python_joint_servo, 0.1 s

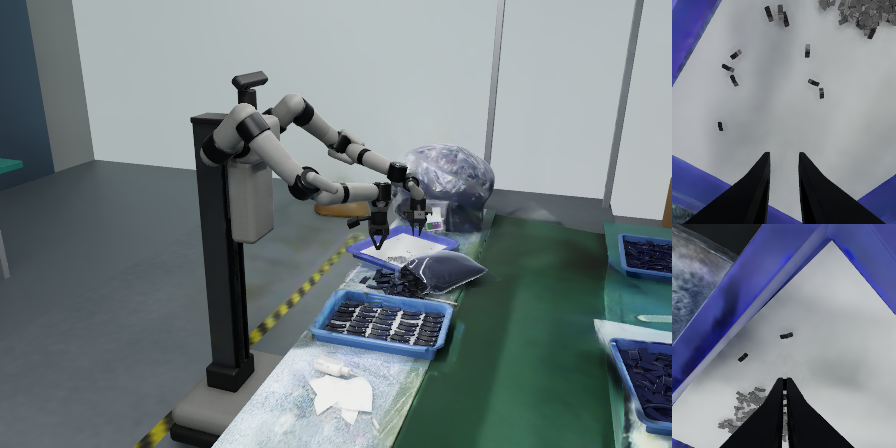R joints -40 -7 -57 -63 -64 -55 -76, 395 139 50, -1 0 -100, -34 94 0, 2. L joints -35 42 -40 -92 -29 44 -78, 505 257 75, 0 -1 -100, -96 -28 1, 17. Camera 906 -1720 836, -32 88 -34, 94 34 0
right.servo_j([-0.702, -0.131, -0.992, -1.092, -1.120, -0.968, -1.333])
right.gripper.move(0.002)
left.servo_j([-0.614, 0.739, -0.702, -1.609, -0.498, 0.766, -1.368])
left.gripper.move(0.017)

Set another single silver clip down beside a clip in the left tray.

right.servo_j([-0.761, 0.024, -1.016, -1.290, -0.965, -0.906, -1.416])
right.gripper.move(0.001)
left.gripper.move(0.019)
